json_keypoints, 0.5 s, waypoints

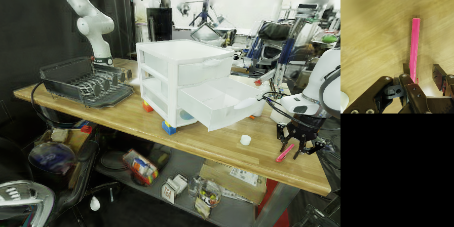R 358 -40 18, -1 2 -100, -98 -19 1, 34. Camera 177 527 438, 75 -39 -54, -45 -89 2
{"arm": {"points": [359.9, -42.3, 138.4, 384.8, -35.4, 18.2, 332.1, -45.5, 18.7]}}

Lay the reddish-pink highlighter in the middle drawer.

{"arm": {"points": [367.1, -41.5, 129.6, 377.1, -39.5, 9.6, 357.2, -43.2, 9.6]}}
